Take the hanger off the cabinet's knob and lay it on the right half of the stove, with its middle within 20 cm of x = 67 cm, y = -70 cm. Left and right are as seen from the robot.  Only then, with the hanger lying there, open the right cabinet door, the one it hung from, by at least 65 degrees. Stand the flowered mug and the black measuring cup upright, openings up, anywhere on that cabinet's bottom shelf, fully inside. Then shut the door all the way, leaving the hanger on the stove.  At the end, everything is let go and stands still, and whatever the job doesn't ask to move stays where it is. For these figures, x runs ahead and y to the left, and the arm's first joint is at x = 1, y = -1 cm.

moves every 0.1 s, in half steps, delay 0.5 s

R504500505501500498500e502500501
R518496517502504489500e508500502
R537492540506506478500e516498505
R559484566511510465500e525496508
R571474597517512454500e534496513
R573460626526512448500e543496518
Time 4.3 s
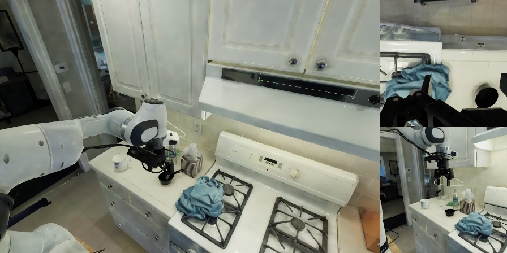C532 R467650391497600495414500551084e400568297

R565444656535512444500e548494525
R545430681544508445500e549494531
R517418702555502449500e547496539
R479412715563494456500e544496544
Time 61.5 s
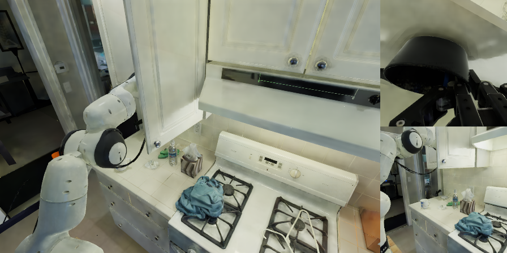C532 R483611514520577560402516512008e424590367

R499502497500500500532
R498500499501500498531
R500500500501500498522
R499500502501500498514
R501500503501500498505
R502500504
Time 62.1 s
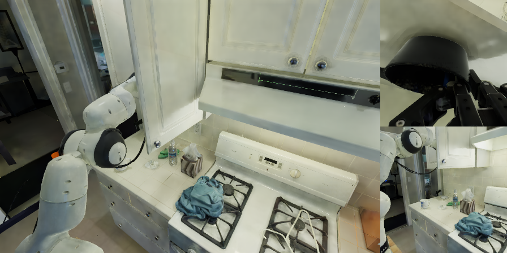C532 R482611513520577560402516512014e424590367

R502500504
R502500504
hold
hold
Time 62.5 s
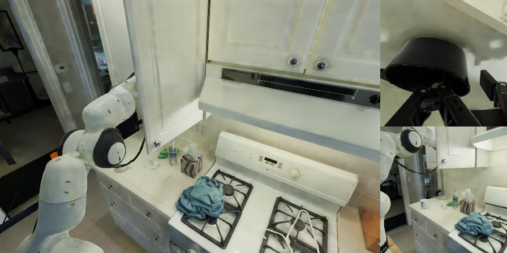C532 R482611513520578560402515512041e424589366

hold
hold
R502472492
R501444482
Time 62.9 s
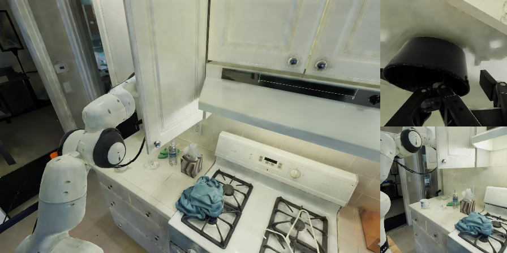C532 R482611513520577560402516512040e424589366

R498430464
R494426446500502500500
R474454434
R452484428497504501500
R427518434496506502500
R415538444500508504500
R414554450501510505500
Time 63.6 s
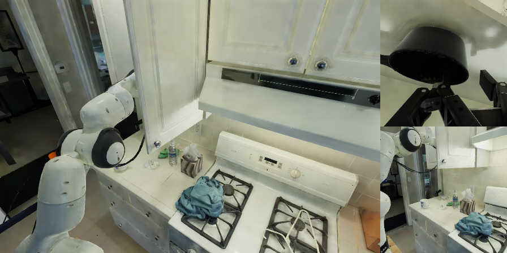C532 R482605512520576562402516512040e423587364

R420560454502510504500
R429558454502510504500
R434554455502510504500
R437548457504510505500
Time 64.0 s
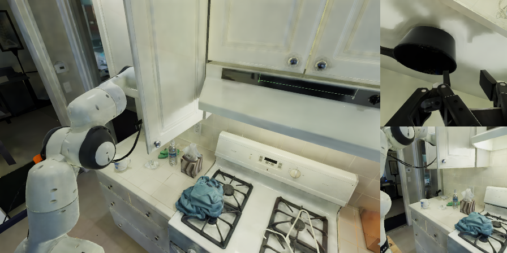C532 R475600505521575562402517512040e419580356

R439544458505512503500
R436544458507512504500
R432546458507512504500
R429548459506512506500
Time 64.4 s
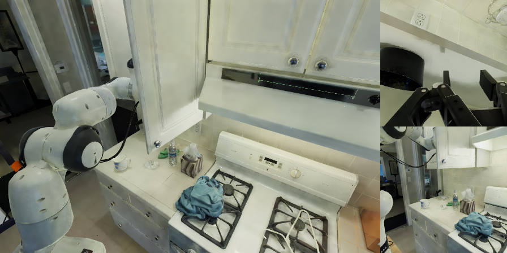C532 R462608501522575563402517514040e415575347

R428548460506512506500
R430550466507512504500
R432550470507512504500
R433552475507512504500
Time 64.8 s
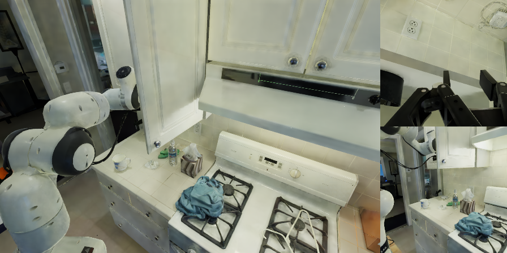C532 R452616497524574563403517517040e412572341

R436554479507512504500
R440554484507514504500
R443556490509514505500
R447558495509514505500
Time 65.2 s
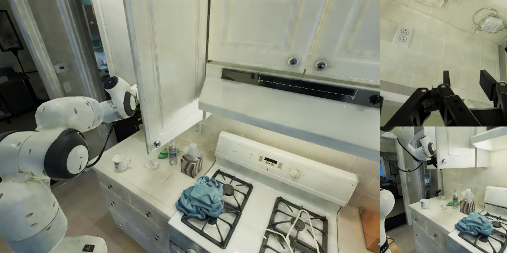C532 R440625493525572564403517520040e411570336

R451560501507514504500
R452562507506512506500
R452564511506512506500
R452564516507512504500
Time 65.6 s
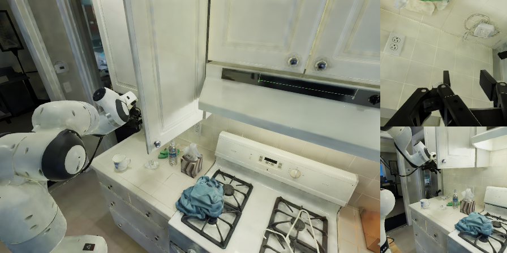C532 R428635490527571565404516522040e410569334

R452564516505512503500
R450564517505512503500
R450564517505510503500
R453562517505512503500
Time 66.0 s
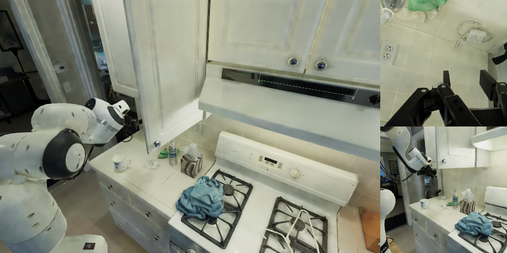C532 R418645487528570566404515525040e408569335

R455562518505512503500
R455562518505512503500
R455562518506512501500
R454560519504512500500
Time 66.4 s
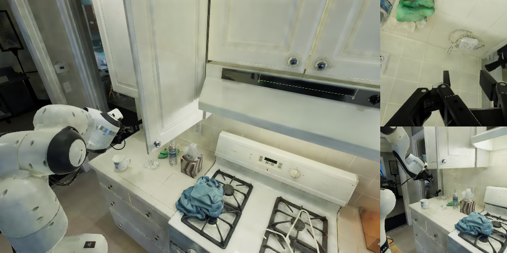C532 R407656487528570566405514526040e406571339

R455560522504512500500
R454558524505512499500
R453556528507514500500
R454556531507514500500
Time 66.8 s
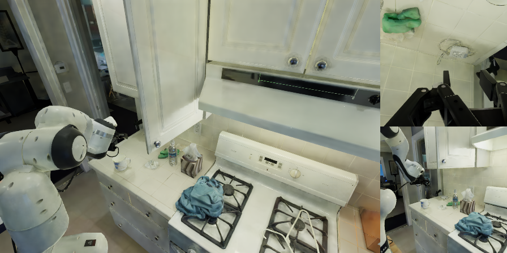C532 R397667486527570566404512526040e404573344

R452556535507512500500
R472536537508512498500
R475532539508512498500
R480526539508512498500
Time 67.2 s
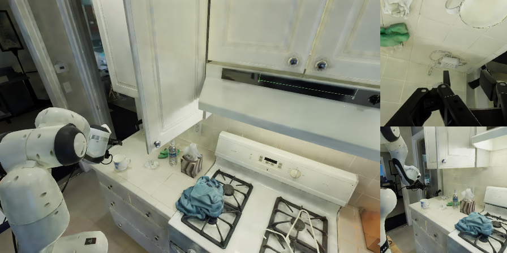C532 R387678483527571565404512526040e401575349

R480526539510512499500
R488518537510510499500
R490514538510510499500
R494510538508510498500
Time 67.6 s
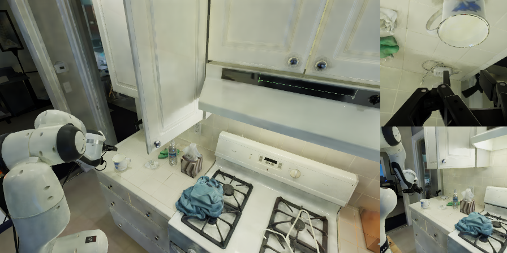C532 R378688482527572564404512527040e397578353

R497506537508512498500
R497506537508512498500
R498506536508512498500
R498504536510510499500
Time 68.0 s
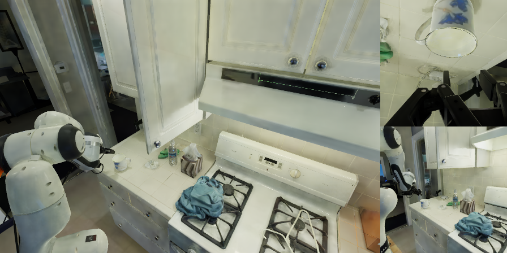C532 R373693482527572565404511527040e394580356

R498504536510510499500
R500504535510510499500
R504498537508510498500
R508494537508510498500
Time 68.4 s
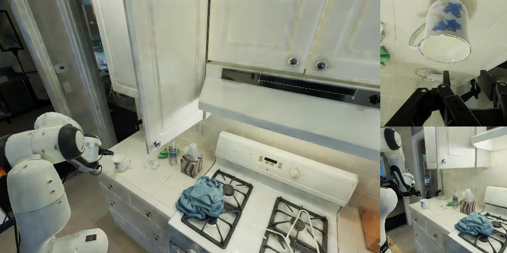C532 R370696482527572564405512527040e393582358

R511490537508510498500
R511490537508510498500
R512490535508512498500
R512490535508512498500
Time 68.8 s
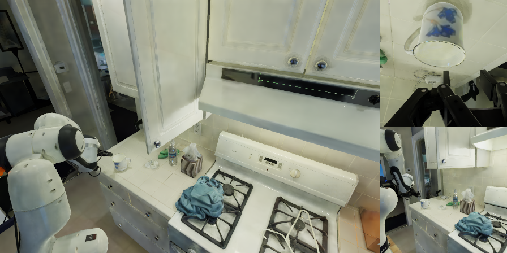C532 R368698482527571565404511527040e392583359

R510494531507508500500
R504498521504506500500
R503500511
R502500504
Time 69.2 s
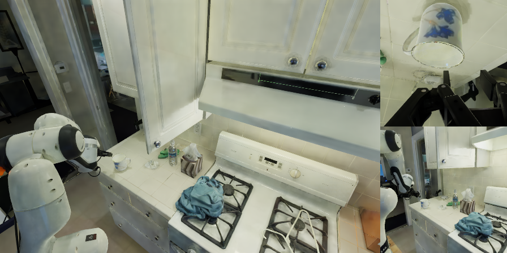C532 R368698482527571565405512528040e391583359

hold
hold
R500498496
R502498497
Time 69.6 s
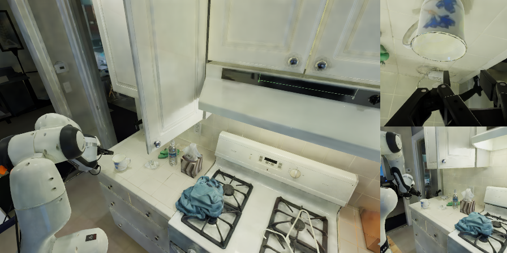C532 R369697486530569566406511532040e391584361

R502498497
R502498497
R502498497
R502498497
R502498497
R502498497
R502498497
R502498497
R502498497
R502498497
R502498497
R500500496
R500500496
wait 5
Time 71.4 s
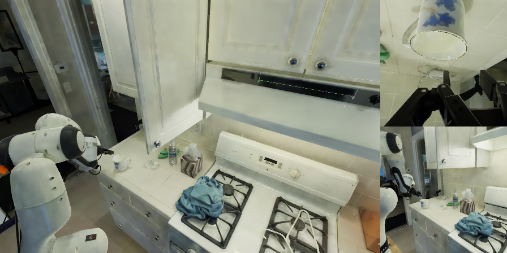C532 R370697487531569566406511533040e391585361

R503524518
R508548537
R508576546
R504598553
R495598548
R489588542
R488564537
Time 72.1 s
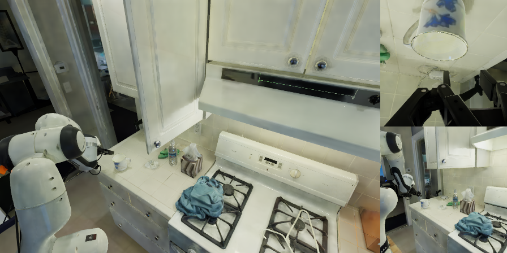C532 R370698486531569566406512532040e391585362

R488542532
R490526529
R490516524
R491512523502498504460
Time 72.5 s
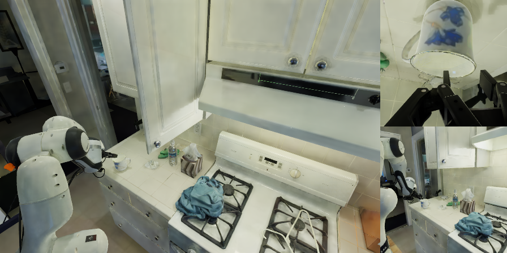C532 R373708489532569565406513533040e390590367

R492512521502498504460
R493514519502498504463
R493514519502498504472
R494514518502500504481
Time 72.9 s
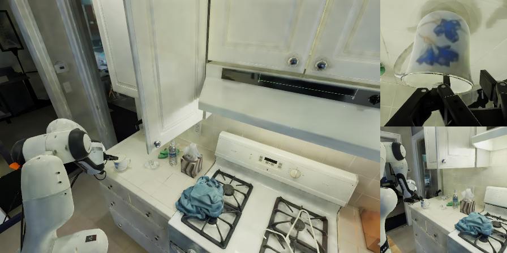C532 R372713491532569565406513533040e389594371

R495510513502500501490
R494510506500500500492
R495512501500500500492
R496512500500500500492
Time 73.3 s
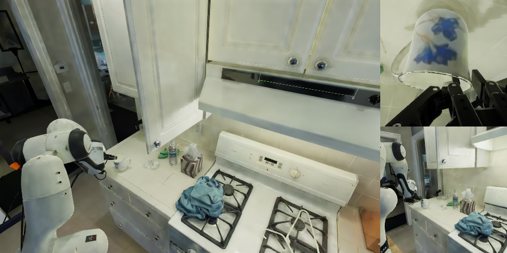C532 R372713491531569565406512532015e388594371

R497512498
R497512498
R497512498
R498512496
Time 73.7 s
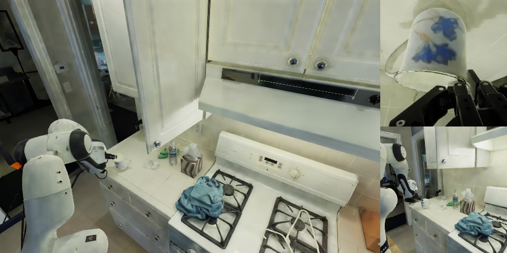C532 R372713493531569566406511532008e388595372

R499478497
R502444497
R515398497
R532352498
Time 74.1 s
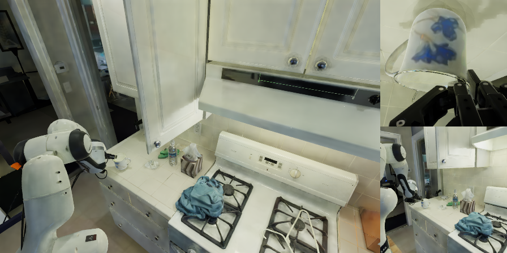C532 R371713494531568566406511532008e388595372

R553322496
R548354484
R557360473494498499493
R566366467492498498493
R575356467492498498493
R584344470494496499493
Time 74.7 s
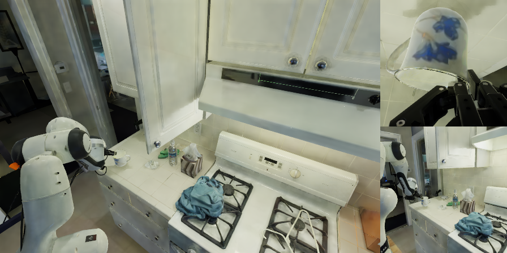C532 R372704496530568567406510533008e390592369

R590338469494496499493
R592340470494494499493
R590344469494494499493
R587348470494492499493
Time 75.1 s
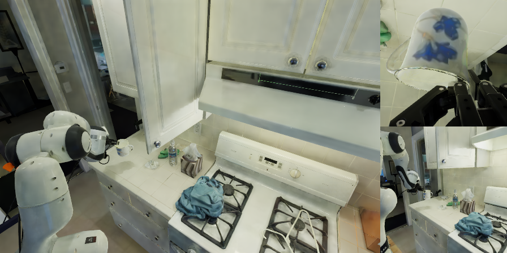C532 R381685499530567567406509533008e395584362

R584350470494492499493
R582352474494490499493
R580350477495488497493
R582350483495488497493
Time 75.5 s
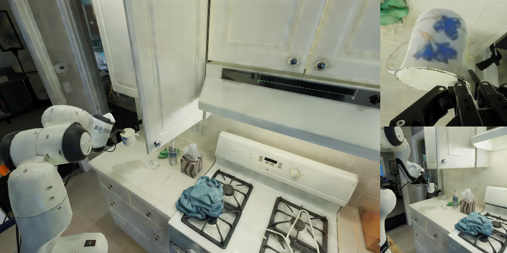C532 R394663500530567567406509533008e402578353

R581348487495488497493
R580350489495488497493
R579352491493488496493
R577354494493486496493
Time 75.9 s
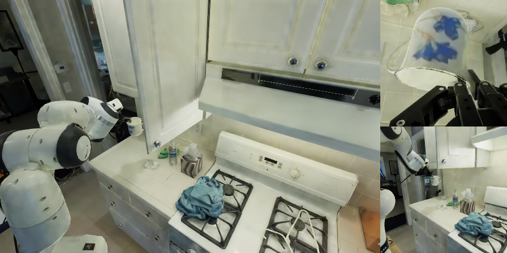C532 R408642500529568568405509531008e406573345

R577354499492484498493
R578358509494480499493
R580360517494478499493
R573390533496474500493
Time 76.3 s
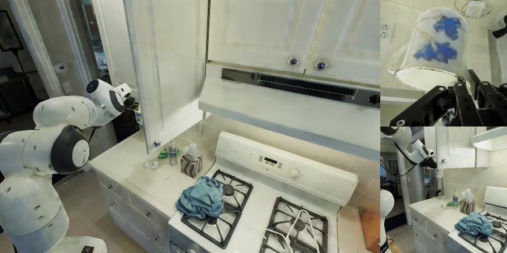C532 R422621501526567569404509528008e409571340

R564418549496470500493
R549460570496466500493
R540490583496464500493
R533502594497468501493
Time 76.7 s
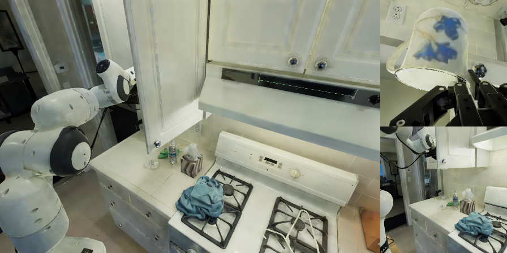C532 R437600501524567570403510523008e411571340

R528502591499474502493
R518492573500480500493
R511490560502482501493
R505490547501484503493
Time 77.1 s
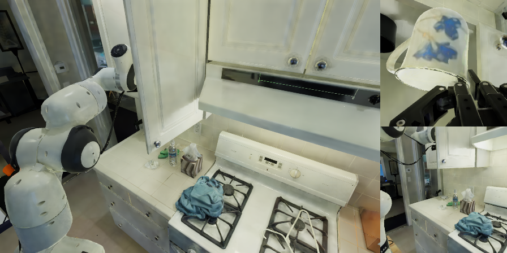C532 R449589506517568571402511514008e414575347

R501490538501486503493
R501490531501488503493
R499488525502488504493
R496488519502488504493
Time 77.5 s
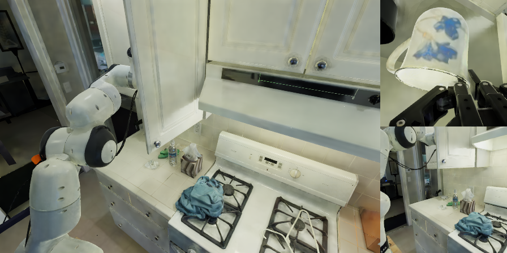C532 R456593518513569571401512506008e419583361

R491490511502488504493
R488494505500488504493
R486500501500488504493
R485504498500488504493
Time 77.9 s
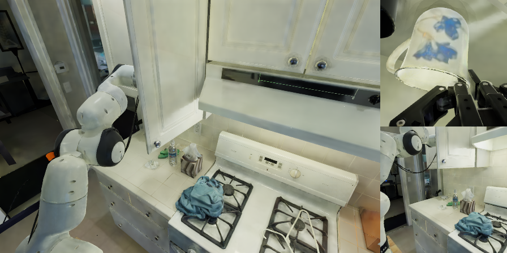C532 R459595523513569571401512505008e421590368

R486504496498488503493
R486504496500488504493
R486504496499488506493
R486504496499488506493
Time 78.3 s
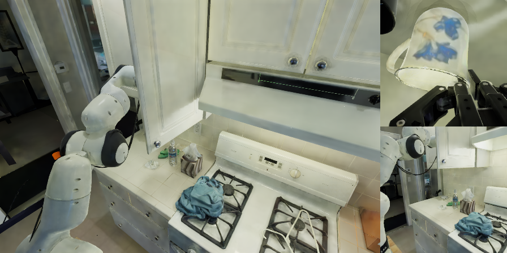C532 R460596526513568572401513506008e422593371

R486504496499490506493
R486504496498490503493
R486504496498490503493
R486504496498492503493
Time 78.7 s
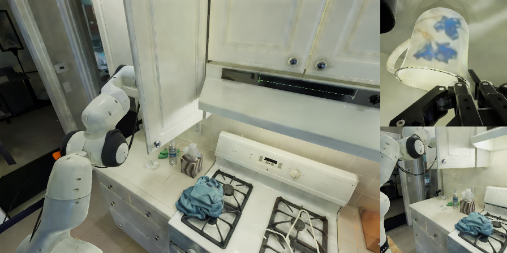C532 R460596526513568572401513505008e422594371

R489504496
R491504495
R493504496
R493504496
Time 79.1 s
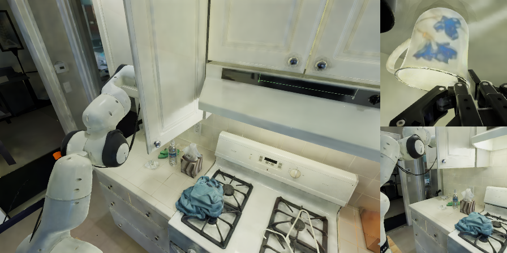C532 R460596526510568572401512503008e423594371

R496504495
R496504495
R498504496
R498504496497502501518
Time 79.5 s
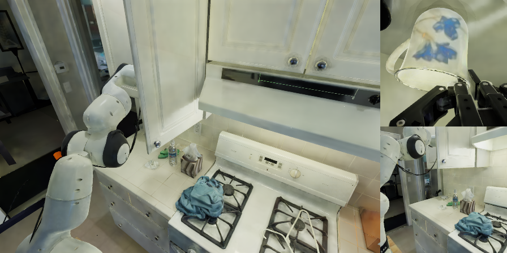C532 R459596526508568573401511500008e423594371

R498504496497502501518
R499504497497502501517
R504494500503502499509
R508490502
R508488502
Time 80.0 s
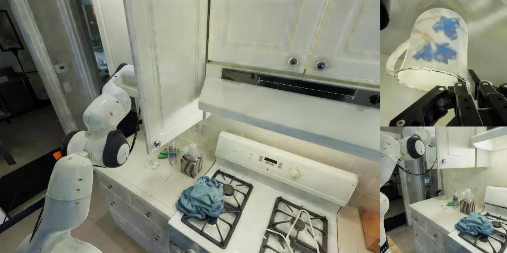C532 R459596526507568573401511500008e423594371

R508490502
R508490502
R506492501
R505496499
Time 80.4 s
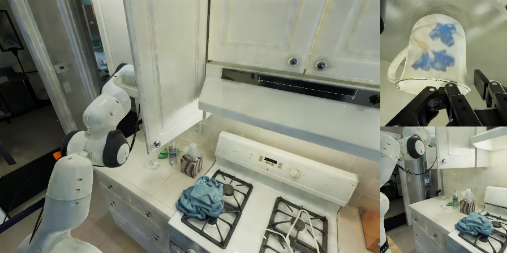C532 R457598526506570571400510499026e423594371

R505498499
R503474483
R501446470
R493440445496500500500
R485444422493500500500
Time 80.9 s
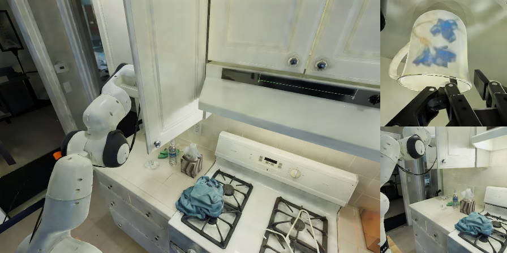C532 R458596526507569572401510500026e423593371

R479458405490500501500
R481480417490500501500
R476498410487498502500
R472510405485498503500
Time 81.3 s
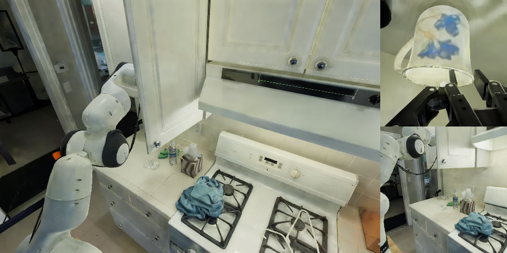C532 R459592525507568573401511500026e423592369

R468514396485498503500
R470512408486496501500
R469512403486496501494
R466512399486496501494
